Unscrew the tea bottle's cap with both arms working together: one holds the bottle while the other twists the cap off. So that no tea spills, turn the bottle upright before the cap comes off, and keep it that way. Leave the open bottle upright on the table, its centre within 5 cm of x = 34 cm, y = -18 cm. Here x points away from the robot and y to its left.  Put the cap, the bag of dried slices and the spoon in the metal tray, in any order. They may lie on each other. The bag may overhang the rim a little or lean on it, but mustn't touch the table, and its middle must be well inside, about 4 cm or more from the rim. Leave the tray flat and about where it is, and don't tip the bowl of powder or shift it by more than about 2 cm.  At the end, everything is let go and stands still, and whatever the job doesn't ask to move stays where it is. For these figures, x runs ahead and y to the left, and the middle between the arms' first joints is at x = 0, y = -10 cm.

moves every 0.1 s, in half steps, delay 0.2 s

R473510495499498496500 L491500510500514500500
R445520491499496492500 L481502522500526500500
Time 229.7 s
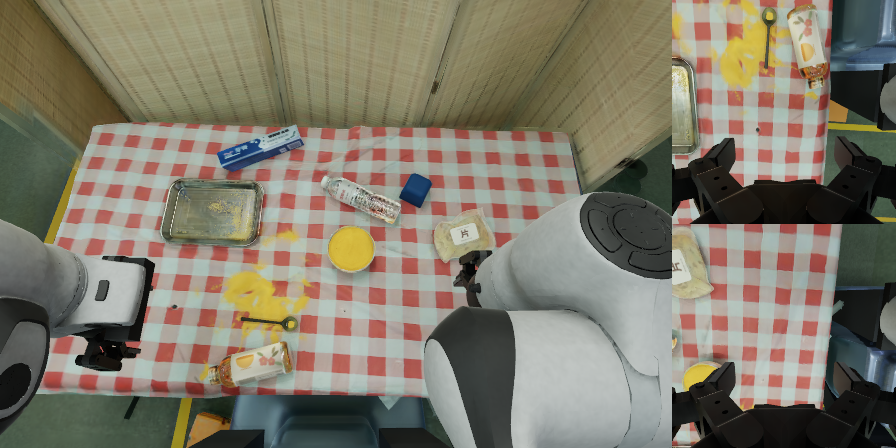C569 R547641265498600497501497400085e549554149 L425641264501600497499497400085e423555148

R397536483496492484500 L464504541500548500500
R360554476497492480500 L447510557500564500500
R335568471494492479500 L436516569498576501500
R326576470494490479500 L436522578496582501500
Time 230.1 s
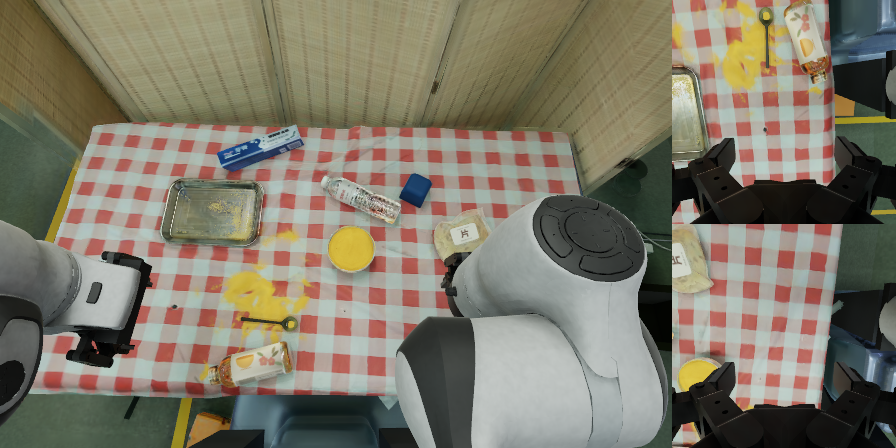C569 R540642264503600497505497400085e549554149 L422640266501600500486500401085e422554149

R328582471492492479500 L439528581497584503500
R332584474492492479500 L440530583495584504500
R333586478490492480500 L441530580495584504500
R331586483490492480500 L439530581495586504500
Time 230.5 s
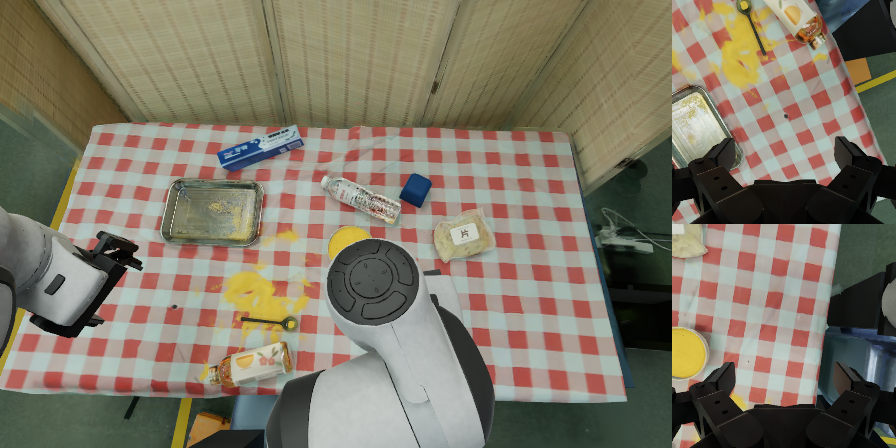C569 R516651259517599497511496401085e546552154 L413641276502600501448502415085e419551158

R332590485490492480500 L438532579497584503500
R335594488491492478500 L437534577498582505500
R335602488491492478500 L446532566498568505500
R335608488490494478500 L457528555498556505500
